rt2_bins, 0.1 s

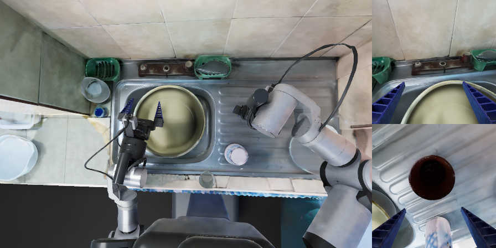R 378 -181 99, 6 -5 -100, -44 -90 1, 102. L 443 226 125, 96 -13 -25, -13 -99 0, 103. Camera 303 4 896, 7 8 -99, 2 -100 -8

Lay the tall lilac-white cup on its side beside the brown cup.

0 110 135 138 133 144 135 0 128 128 128 128 128 128 0
